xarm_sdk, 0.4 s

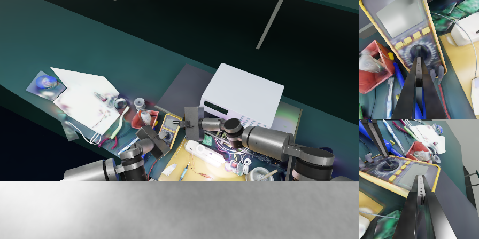R 458 17 132, 34 74 -58, 84 4 54, 0. L 397 77 95, 52 -29 -80, -72 -66 -23, 0. Base. Camera 83 2 869, 47 0 -88, 0 -100 0
right.set_servo_cartesian([458.1, 17.4, 131.8, 137.3, -37.3, 121.8])
right.set_gripper_position(0)
left.set_servo_cartesian([397.2, 77.4, 95.0, -164.0, -33.6, -56.4])
left.set_gripper_position(0)
base.move(0.0, 0.0, 0.0)

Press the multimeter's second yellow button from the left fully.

left.set_servo_cartesian([421.5, 69.4, 104.4, -170.9, -35.9, -41.6])
